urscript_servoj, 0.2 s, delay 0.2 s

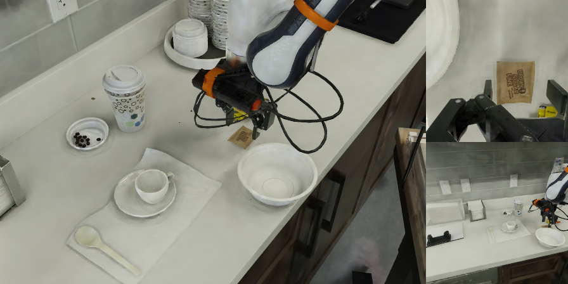R joints 6 12 -19 -142 7 154 100, 470 -115 33, 1 0 -100, 89 -47 1, 64. Camera 407 663 754, 12 -70 -70, -99 -16 0
servoj([0.1012, 0.2032, -0.3278, -2.4697, 0.1161, 2.6809, 1.7451])
rq_move(63)

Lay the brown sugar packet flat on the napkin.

servoj([0.0872, 0.2798, -0.3027, -2.4495, 0.1641, 2.7270, 1.7019])
